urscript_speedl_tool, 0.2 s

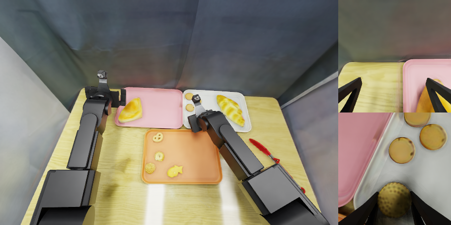R 126 599 307, -18 87 46, 93 0 37, 47. L -239 506 398, -8 52 85, 99 14 1, 99. Base. Camera 615, 1 86 50, 100 -2 0

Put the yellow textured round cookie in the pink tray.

speedl(in_tool([-0.017, -0.006, -0.021, 0.00, -0.18, -0.02]), a=5) # right
rq_move(149) # right
speedl(in_tool([0.000, 0.000, 0.000, 0.00, 0.00, 0.00]), a=5) # left
rq_move(3) # left
set_base([0.000, 0.000, 0.00])
